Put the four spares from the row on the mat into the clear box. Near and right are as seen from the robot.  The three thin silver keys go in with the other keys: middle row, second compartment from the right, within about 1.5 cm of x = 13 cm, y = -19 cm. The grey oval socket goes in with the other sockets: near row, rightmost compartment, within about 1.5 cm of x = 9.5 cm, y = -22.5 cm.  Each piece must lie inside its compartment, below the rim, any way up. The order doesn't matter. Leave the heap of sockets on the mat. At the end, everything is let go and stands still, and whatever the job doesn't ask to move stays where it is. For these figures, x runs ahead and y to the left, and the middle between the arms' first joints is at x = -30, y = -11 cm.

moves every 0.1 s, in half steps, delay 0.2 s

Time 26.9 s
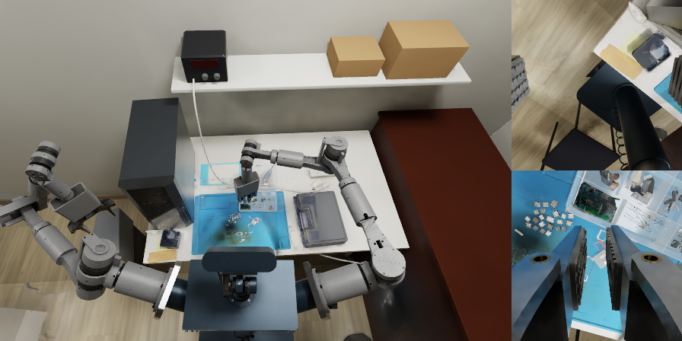C559 R494784381498600500591501541013e567694376 L369733334503600496573501569082e323706341

R445556473499478501500e444538481
R408598444497460500500e404564459
R394614420499452499500e386572440
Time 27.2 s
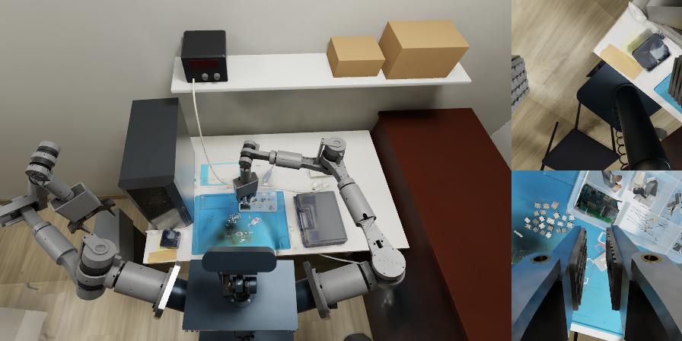C559 R489789379498600500588502548013e562698374 L369733334503600496573501569082e323706341

R405602414500456500500e399564435
R438566434500470500500e436542454
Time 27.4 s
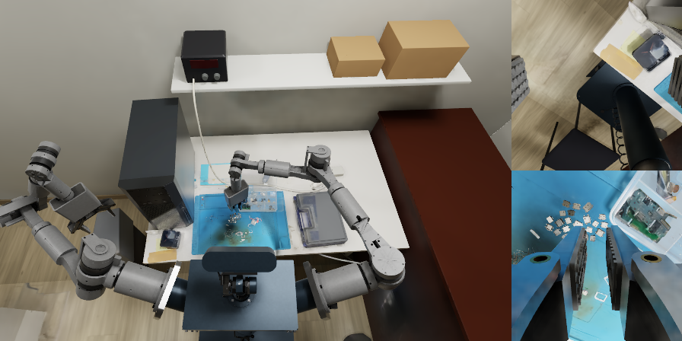C559 R478801371499600500577501564013e551705369 L369733334503600496573501569082e323706341

R476526470500488500500e475516480
R496504493
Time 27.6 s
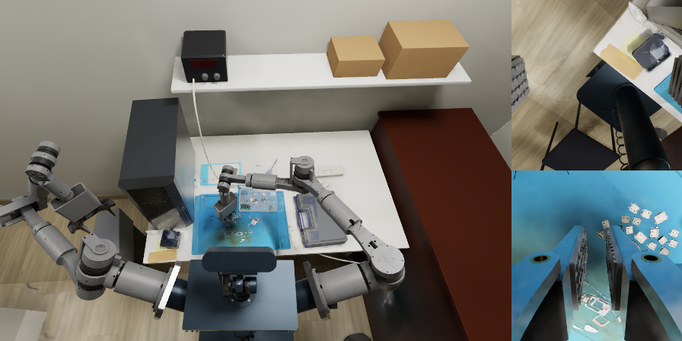C559 R471810364498600499569502573013e544709364 L369733334503600496573501569082e323706341

hold
hold
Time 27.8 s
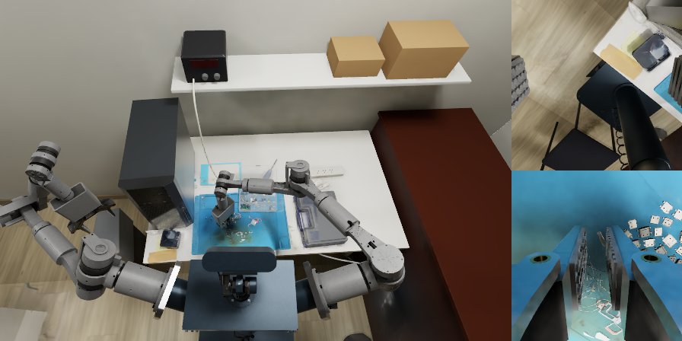C559 R470810363498600500568501573013e542710363 L369733334503600496573501569082e323706341

hold
R497508497e497506497
R490522490e488514489
R488524486e488516486
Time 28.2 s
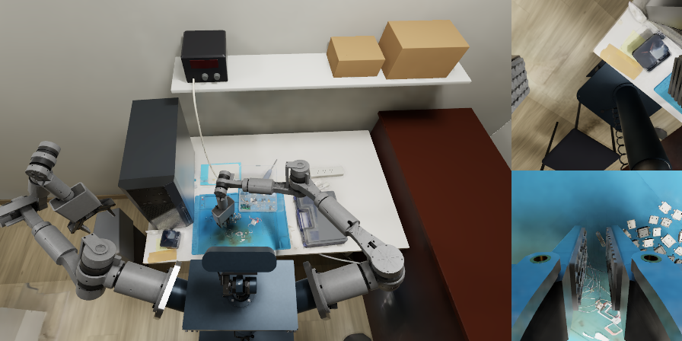C559 R470810363498600500568501573013e542711362 L369733334503600496573501569082e323706341

R495510490e493508493
R500502497
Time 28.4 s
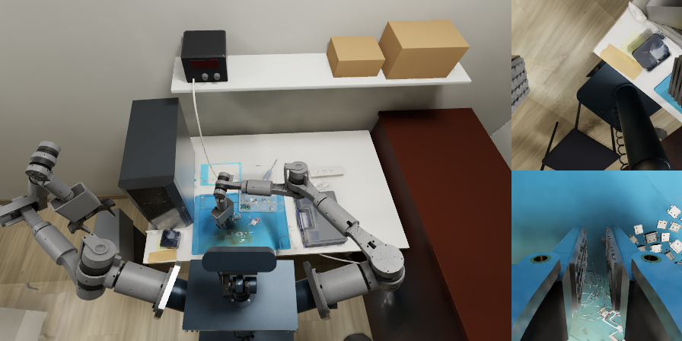C559 R469813362498600500568501573013e541712361 L369733334503600496573501569082e323706341

hold
hold
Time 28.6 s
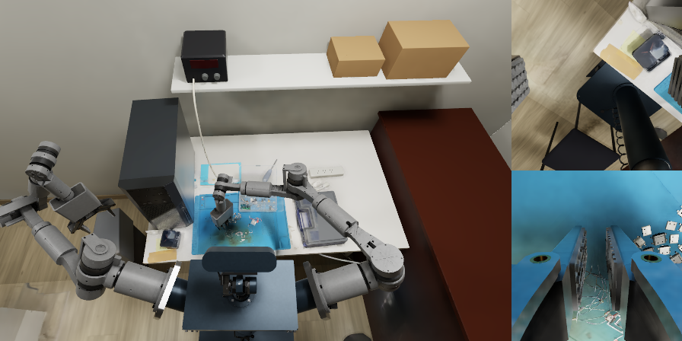C559 R469813362498600500568501573013e540712361 L369733334503600496573501569082e323706341

hold
R497500497
R494500497
R491500495
R490500493
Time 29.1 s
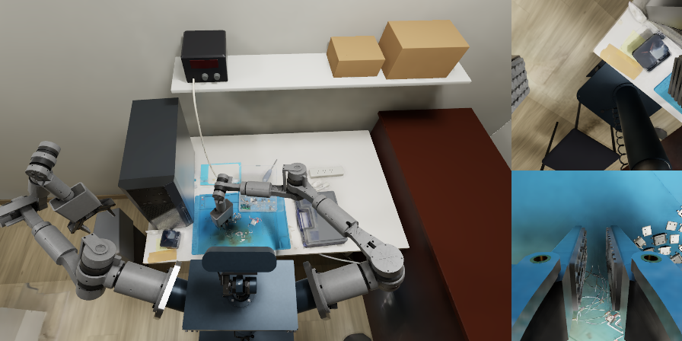C559 R468813362498600500568501573013e540712360 L369733334503600496573501569082e323706341

R494500495
R498496496
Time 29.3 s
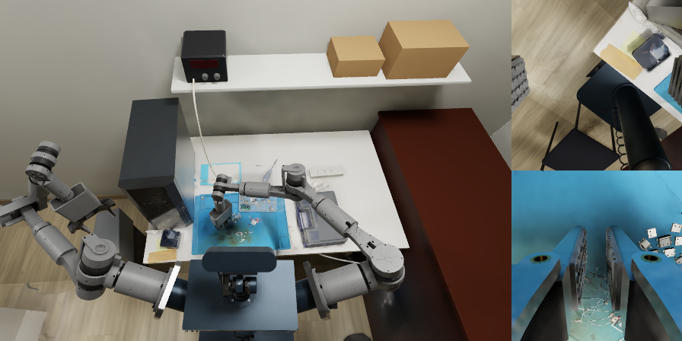C559 R467813361498600500568501573013e539712360 L369733334503600496573501569082e323706341

R499492499
R504488504500484500500
